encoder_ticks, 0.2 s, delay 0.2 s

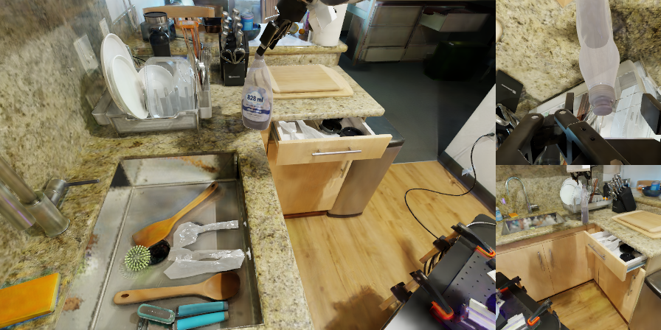R joints -15 39 31 -70 -14 135 -12, 842 122 442, 47 20 -86, -40 92 0, 68. Camera 262 617 680, 58 -44 -68, -59 -81 2
1883,2491,2398,1249,1891,3579,1911,68

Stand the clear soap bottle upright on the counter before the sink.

1912,2559,2384,1309,1876,3599,1911,63
